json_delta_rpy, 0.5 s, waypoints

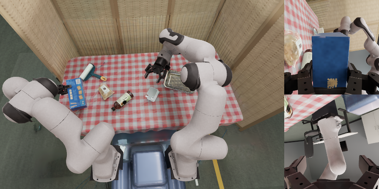R 443 -51 238, -82 50 -28, -57 -80 22, 85. L 420 504 179, 26 -97 -3, -17 -7 98, 46. Camera -136 11 1120, 47 0 -88, -1 -100 0

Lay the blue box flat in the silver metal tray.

{"right": {"position": {"x": 15.2, "y": 16.9, "z": 15.7}, "rotation": {"roll": -10.1, "pitch": 6.8, "yaw": -10.1}}, "left": {"position": {"x": 1.9, "y": -77.6, "z": 30.4}, "rotation": {"roll": 3.4, "pitch": -3.2, "yaw": -14.0}}}
